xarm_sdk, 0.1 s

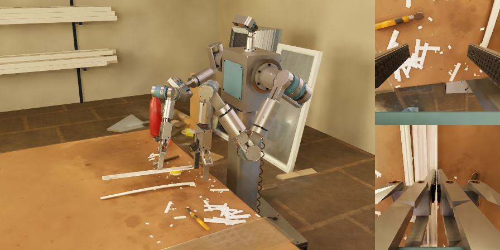R 520 125 63, 26 28 -92, -7 -95 -31, 2. L 421 393 134, 4 -3 -100, -1 -100 3, 92. Camera 947 1676 859, -32 -88 -34, -94 34 0
right.set_servo_cartesian([519.6, 125.3, 63.2, -161.6, -13.4, -8.4])
right.set_gripper_position(19)
left.set_servo_cartesian([420.7, 393.0, 134.0, 178.2, -2.1, -0.6])
left.set_gripper_position(839)

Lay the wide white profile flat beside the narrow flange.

right.set_servo_cartesian([515.7, 130.3, 61.1, -161.5, -13.3, -8.8])
right.set_gripper_position(0)
